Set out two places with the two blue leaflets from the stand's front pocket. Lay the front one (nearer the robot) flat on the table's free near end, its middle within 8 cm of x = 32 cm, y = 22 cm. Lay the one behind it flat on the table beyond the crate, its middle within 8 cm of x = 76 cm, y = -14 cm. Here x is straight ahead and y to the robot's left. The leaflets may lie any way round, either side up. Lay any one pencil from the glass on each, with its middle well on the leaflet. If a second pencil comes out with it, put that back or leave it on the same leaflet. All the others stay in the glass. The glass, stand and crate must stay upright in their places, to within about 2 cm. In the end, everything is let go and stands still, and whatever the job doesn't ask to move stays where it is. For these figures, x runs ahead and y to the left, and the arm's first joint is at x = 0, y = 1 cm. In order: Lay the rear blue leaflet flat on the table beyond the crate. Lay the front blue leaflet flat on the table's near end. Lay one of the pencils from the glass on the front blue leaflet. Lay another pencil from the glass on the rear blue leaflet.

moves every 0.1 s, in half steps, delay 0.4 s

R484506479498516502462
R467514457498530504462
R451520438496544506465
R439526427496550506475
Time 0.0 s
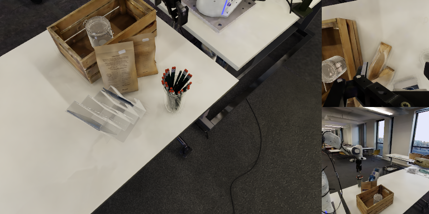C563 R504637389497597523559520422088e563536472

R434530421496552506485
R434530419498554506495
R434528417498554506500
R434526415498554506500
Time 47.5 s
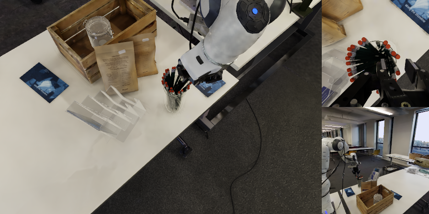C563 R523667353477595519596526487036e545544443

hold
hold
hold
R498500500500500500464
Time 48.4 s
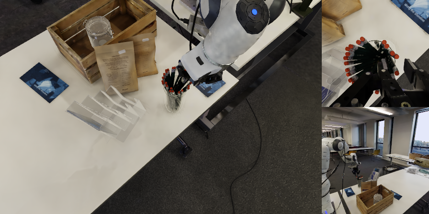C563 R523667352478596519596525487022e545544443

R500500498500500500494
R500500498500500498494
R500500498
hold
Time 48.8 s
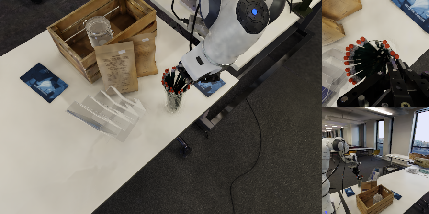C563 R523667352477596519596525487006e545544443

R502500500
hold
R496500500496500496494
R492500501492500493494
R494500504492500493494
R497500508494498494494
R507478509498496496494
R515452507
R520428504
R522408502
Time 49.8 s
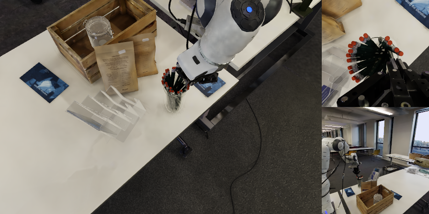C563 R521667351479596516596523485006e545544444

R516422505
R511446511
R507470517
R505484518
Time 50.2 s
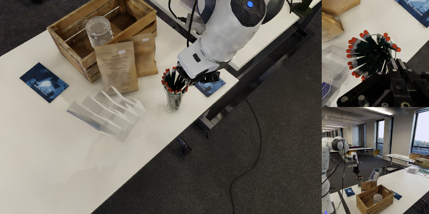C563 R523663350480597515596522485006e546543445

R505488518
R503488516
R501488512
R499490508
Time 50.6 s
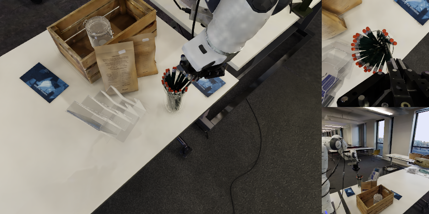C563 R524657348479597514596523485006e548542447

R500496506
R500502504
R500506504
R500506502
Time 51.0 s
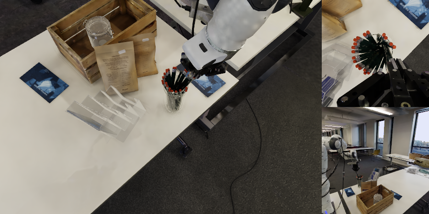C563 R524655350480597516597522487006e549541448

hold
hold
R500500496
R500500496
